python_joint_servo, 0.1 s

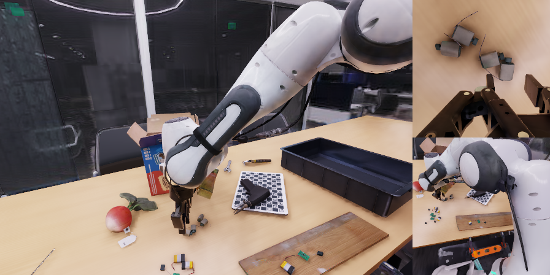R joints 17 42 11 -99 -10 140 -19, 593 297 36, -2 -1 -100, -77 64 1, 43. Camera 106 480 506, 83 -46 -32, -49 -87 -2
arm.servo_j([0.293, 0.734, 0.185, -1.727, -0.178, 2.445, -0.323])
arm.gripper.move(0.043)

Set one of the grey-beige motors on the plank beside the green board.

arm.servo_j([0.303, 0.768, 0.177, -1.704, -0.188, 2.470, -0.316])
